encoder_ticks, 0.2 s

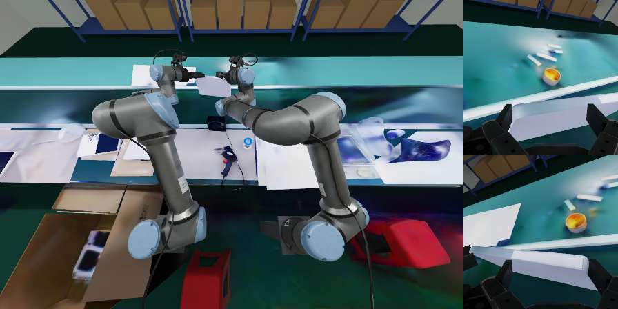R joints -60 -143 -66 -4 89 31, 898 61 173, 73 41 -55, 17 -89 -43, 88. L joints -75 -142 -69 -14 47 12, 929 230 165, 67 -53 -52, -41 -85 32, 88. Camera 67 0 771, 42 1 -91, 1 -100 -1
1367,416,1299,2003,3063,2400,88,1196,432,1261,1885,2585,2181,88

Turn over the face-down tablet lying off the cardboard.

1385,408,1235,2149,3017,2356,88,1204,408,1206,2074,2552,2146,88
